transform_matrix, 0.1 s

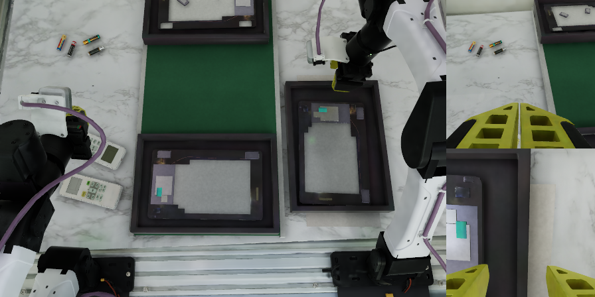R 410 -240 75, -2 25 -97, 100 -1 -2, 43. L 285 278 204, 87 -8 -48, -10 -100 -1, 0. Camera -1 -2 856, 30 2 -95, -2 -100 -3
right matrix: 0.012 1.000 -0.015 0.410 0.967 -0.007 0.254 -0.240 0.254 -0.018 -0.967 0.075; gripper: 0.043
left matrix: 0.475 -0.098 0.874 0.285 -0.055 -0.995 -0.082 0.278 0.878 -0.010 -0.478 0.204; gripper: 0.000

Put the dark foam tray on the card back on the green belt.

right matrix: 0.012 1.000 0.002 0.418 0.967 -0.012 0.253 -0.243 0.253 -0.001 -0.967 0.053; gripper: 0.044
